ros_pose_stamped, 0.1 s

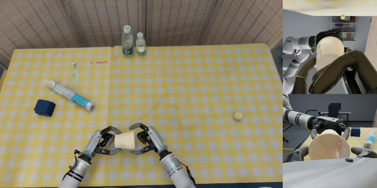R 337 31 112, -5 100 3, 100 5 0, 82, tips -18 80 136, -25 149 137, -30 87 92, -42 91 72, -59 88 68. L 333 84 113, 4 -100 0, 100 4 0, 54, tips 7 87 126, 25 131 140, 32 81 94, 39 80 74, 53 87 60. Camera 204 -10 872, 40 1 -92, -1 -100 -1
right_pose: {position: {x: 0.3375, y: 0.0307, z: 0.1118}, orientation: {x: -0.481, y: -0.505, z: -0.493, w: 0.520}}
right_gripper: {position: 0.0823}
right_thumb: {thumb_x: -0.0175, thumb_y: 0.0799, thumb_z: 0.1356}
right_index: {index_x: -0.0247, index_y: 0.1492, index_z: 0.1372}
right_middle: {middle_x: -0.0298, middle_y: 0.0868, middle_z: 0.0921}
right_ring: {ring_x: -0.0418, ring_y: 0.0914, ring_z: 0.0716}
right_little: {little_x: -0.0591, little_y: 0.0883, little_z: 0.0682}
left_pose: {position: {x: 0.3332, y: 0.0840, z: 0.1128}, orientation: {x: 0.489, y: 0.508, z: -0.492, w: 0.511}}
left_gripper: {position: 0.0537}
left_thumb: {thumb_x: 0.0072, thumb_y: 0.0870, thumb_z: 0.1257}
left_index: {index_x: 0.0247, index_y: 0.1312, index_z: 0.1396}
left_middle: {middle_x: 0.0318, middle_y: 0.0812, middle_z: 0.0937}
left_ring: {ring_x: 0.0388, ring_y: 0.0802, ring_z: 0.0739}
left_little: {little_x: 0.0531, little_y: 0.0869, little_z: 0.0596}

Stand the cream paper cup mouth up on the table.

right_pose: {position: {x: 0.3377, y: 0.0301, z: 0.1118}, orientation: {x: -0.482, y: -0.505, z: -0.493, w: 0.519}}
right_gripper: {position: 0.0861}
right_thumb: {thumb_x: -0.0175, thumb_y: 0.0808, thumb_z: 0.1351}
right_index: {index_x: -0.0248, index_y: 0.1484, index_z: 0.1373}
left_gripper: {position: 0.0507}
left_thumb: {thumb_x: 0.0072, thumb_y: 0.0869, thumb_z: 0.1258}
